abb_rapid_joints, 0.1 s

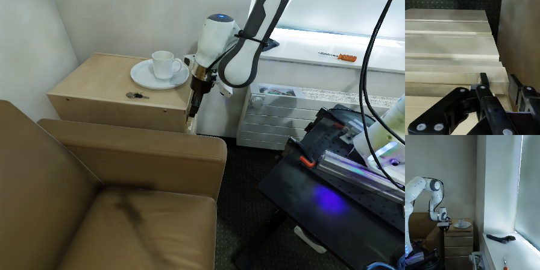R joints 10 44 8 -121 -18 176 -9, 546 221 22, 15 12 -98, -65 76 0, 30. Camera 106 624 519, 47 -50 -72, -68 -73 6
MoveAbsJ [10.1,44.2,7.7,-121.5,-18.4,175.6,-8.6], vmax, fine, tool0;
g_MoveTo 30.0;

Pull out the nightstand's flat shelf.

MoveAbsJ [8.4,39.5,5.7,-132.9,-20.4,181.4,-9.3], vmax, fine, tool0;
g_MoveTo 0.1;
